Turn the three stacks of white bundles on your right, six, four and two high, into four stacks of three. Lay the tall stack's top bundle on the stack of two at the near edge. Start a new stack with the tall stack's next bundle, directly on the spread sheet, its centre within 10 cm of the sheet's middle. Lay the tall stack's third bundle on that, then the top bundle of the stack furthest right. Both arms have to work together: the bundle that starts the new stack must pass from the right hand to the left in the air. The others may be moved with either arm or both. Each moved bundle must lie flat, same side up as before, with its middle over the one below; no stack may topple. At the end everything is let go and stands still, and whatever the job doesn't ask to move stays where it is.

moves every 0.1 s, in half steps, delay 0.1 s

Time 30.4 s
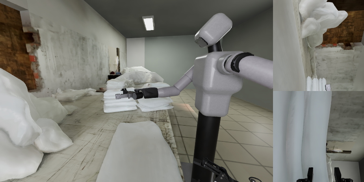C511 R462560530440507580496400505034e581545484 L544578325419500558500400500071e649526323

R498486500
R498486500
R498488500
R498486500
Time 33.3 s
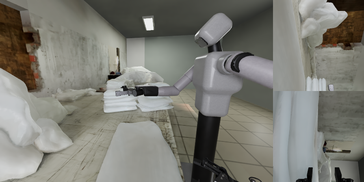C511 R463553530441510580493401508039e581545488 L544578325418500558500400500071e649526323

R496458501475498483513
R497462503473498484520
R498466507475500483514e476466518
R496476509475500483511e477468506
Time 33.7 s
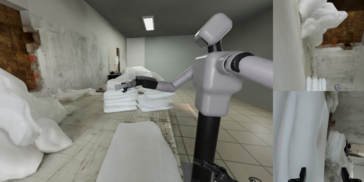C511 R463549530444534576479406527062e577539497 L544578325418500558500400500071e649526323

R498490507473500482505
R499494513480500486500
R498496517485500489500
R499506513485500489500
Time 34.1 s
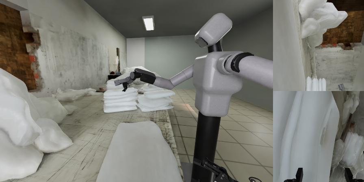C511 R463548531450554567467416543070e573533499 L544578325418500558500400500071e649526323

R500500508490500494500
R500500508493500496500
R500504506490500494500e494492493
R500504508490500494500e492490492
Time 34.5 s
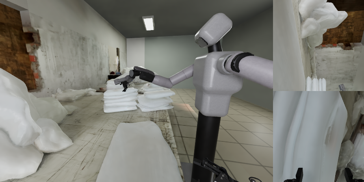C511 R463549533453561564463420548070e571530499 L544578325418500558500400500071e649526323

R499506502490500494500
R499504502493500496500
R499502502493498496500
R499502502495498497500
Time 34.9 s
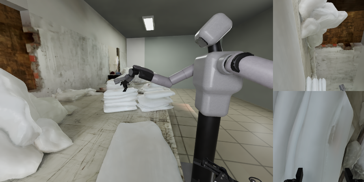C511 R463551534454565560461424552070e570528499 L544578325418500558500400500071e649526323

R500500506495500497500
R499502504495500495500
R499500504495500495500
R501502504495500497500
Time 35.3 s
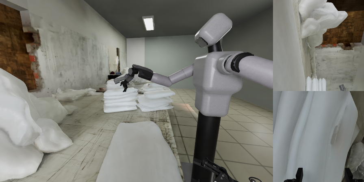C511 R464551534456569558458427555070e569527499 L544578325418500558500400500071e649526323

R501502504493500498500
R499504504493500496500
R500500506495500495500
R499500504495498495500
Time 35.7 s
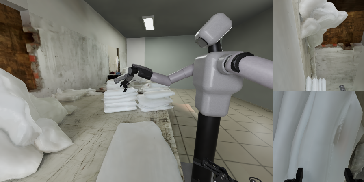C511 R464552535459573555456431558070e569525500 L544578325418500558500400500071e649526323

R499502502495498497500
hold
hold
hold
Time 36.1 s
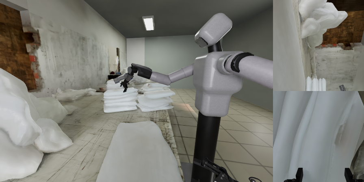C511 R464553536459574553455433559070e568523500 L544578325418500558500400500071e649526323

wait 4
R500508500
R498516499
R500526498
R499528496
R499528496
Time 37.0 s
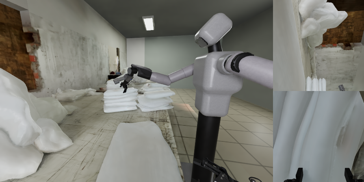C511 R463556536459574553455433559070e568524499 L544578325418500558500400500071e649526323

R501528496
R501530496
R501530496
R501528496
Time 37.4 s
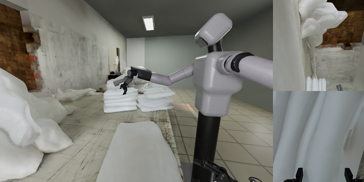C511 R463560536459574553455433559070e569525498 L544578325418500558500400500071e649526323

R499528496
R499522494508500506494
R500520492515500511494e521540501
R503522487520500516494e528550497
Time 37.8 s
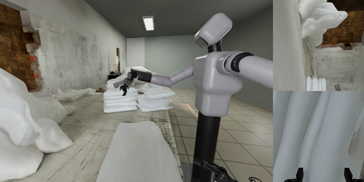C511 R462562536456570556458429556068e570528497 L544578325418500558500400500071e649526323

R505522486524500515500
R504522484525500517500
R503522481525498517500
R503522481523498517494
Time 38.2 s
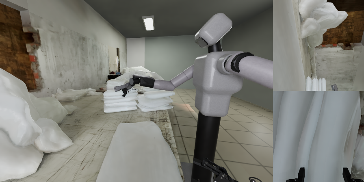C511 R461563535448551568469414541064e575537495 L544578325418500558500400500071e649526323

R504520483520500516494
R504516483522500515493
R504516483523500517495
R505514486523500517500
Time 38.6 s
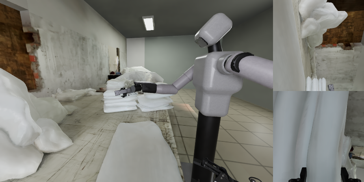C511 R461563532441527576484404522056e579543488 L544578325418500558500400500071e649526323

R503514487522500515500
R502514491512500507500
R502514493
R503510495
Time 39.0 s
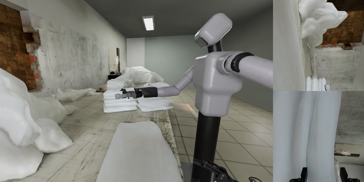C511 R461563531440514578491401511055e580544484 L544578325418500558500400500071e649526323

R503510497
R503502495500500500500
R503492495505500503500
R503482495507500504494
R503478497508500506494
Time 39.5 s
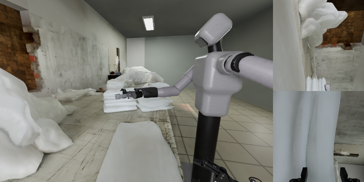C511 R461563530439513578492401510054e580545484 L544578325418500558500400500071e649526323

R501472498510500508494
R502472500510500508500e500500510
R502482500505500505483e499500513
R500484502505500503484
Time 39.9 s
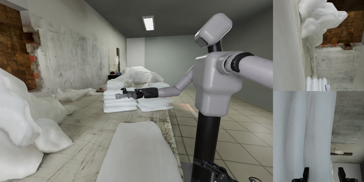C511 R462560530439507579496400506048e581545484 L544578325418500558500400500071e649526323

R500488500502500501486
R500490500502500501487
R500490502502500501487
R500482502505502503490
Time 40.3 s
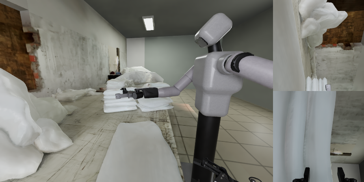C511 R462559530439506579496400505046e581546485 L544578325418500558500400500071e649526323

R500476500
R498472499503500503490
R498468499505498505490
R500472500505500505490
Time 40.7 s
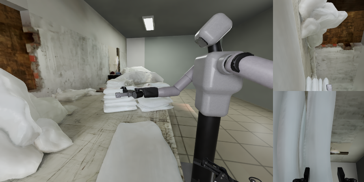C511 R462555530439503579498400503046e581545486 L544578325418500558500400500071e649526323

R502476500
R500484498
R500490498
R500494500
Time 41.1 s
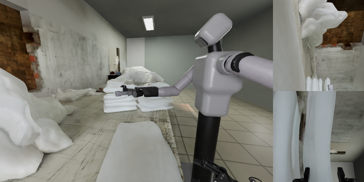C511 R462552530439501579499400501046e581546486 L544578325418500558500400500071e649526323

R500494500
R500496500
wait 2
R500506494
R503514487
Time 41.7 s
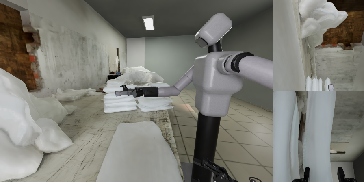C511 R462551529439500579500400500046e581546486 L544578325418500558500400500071e649526323

R504524483
R506526484
R506526484497500497490
R504526484
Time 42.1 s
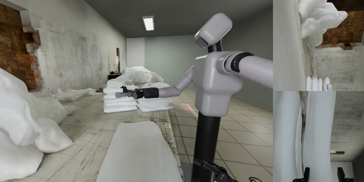C511 R463554526439500579500400500046e582546484 L544578325418500558500400500071e649526323

R503526487
R504528491
R502530493
R499532496
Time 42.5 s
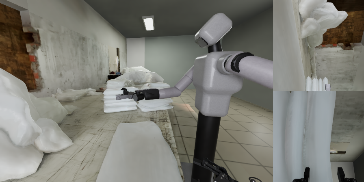C511 R463559524439501579499400501046e582546482 L544578325418500558500400500071e649526323

R500522498498500499521
R498506500498500499521e498500507
R498500500498500500515
hold
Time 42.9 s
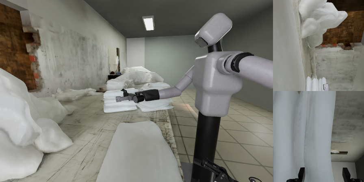C511 R463562524439502579499400502064e582546481 L544578325418500558500400500071e649526323

hold
hold
hold
R493502506
R487502514
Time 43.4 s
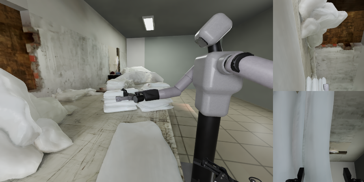C511 R463562524439502579499400502065e581545481 L544578325418500558500400500071e649526323

R484498520
R484498520
R491498513
R497498505500500500467
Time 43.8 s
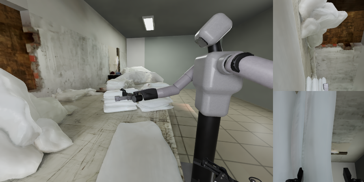C511 R460562528439502579499400502065e578542482 L544578325418500558500400500071e649526323

R500498500500500500467
R500498500500500500478
R500498500500500500486
R500500502500500500486
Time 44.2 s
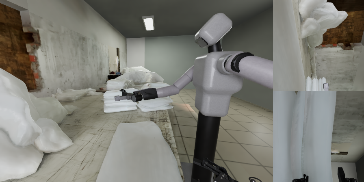C511 R460562528439503579499400502047e578542482 L544578325418500558500400500071e649526323

R502500501500500500486
R502492500
R500482500
R500476500502500501490
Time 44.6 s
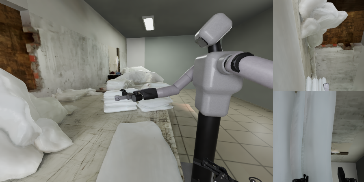C511 R460561528439503579498400503047e578542482 L544578325418500558500400500071e649526323

R500476500
R500480500e502502518
R500476500e501502520
R498470500505498503490
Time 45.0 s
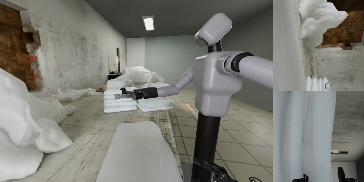C511 R460558528439503579498400502047e579543484 L544578325418500558500400500071e649526323

R498470500
R500478502
R500476500
R500484500
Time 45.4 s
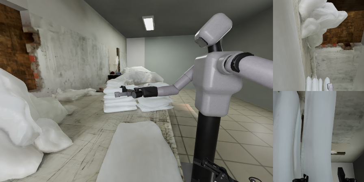C511 R460553528439501579499400501047e579543487 L544578325418500558500400500071e649526323

R500492500
hold
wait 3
R498494500500500502490e500498498
R496482499501498504490e501500504
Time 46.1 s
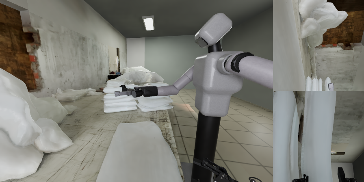C511 R460551528439500579500400500047e579544488 L544578325418500558500400500071e649526323

R493462496502494508490e504502516
R490440492503490512490e507506527
R490428486503486514490e511506534
R492418475504482516490e514508540
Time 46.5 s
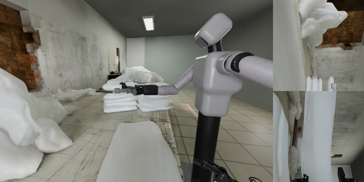C511 R459540527434495575507400499047e581544493 L544578325418500558500400500071e649526323

R496412460506476515490e518508547
R502410444506472515490e521508550
R511414427508468515490e522506554
R520424408507466511490e524504556
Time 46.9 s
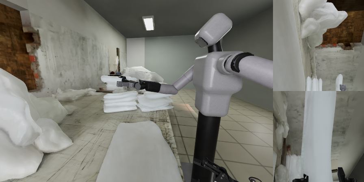C511 R459523516423485561518402498047e585546502 L544578325418500558500400500071e649526323

R531440393508462506490e527502557
R542452380509458504490e531500558
R553470375510458498490e533498558
R565486372509458496490e532496554
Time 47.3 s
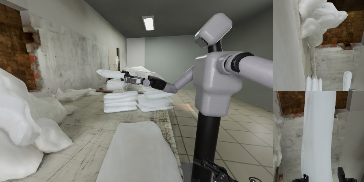C511 R465514496411481540520402498047e589546512 L544578325418500558500400500071e649526323

R576498374509458494490e533494551
R582512383508460490490e533492550
R584518392507462488490e530490544
R584522405505466488490e528490538
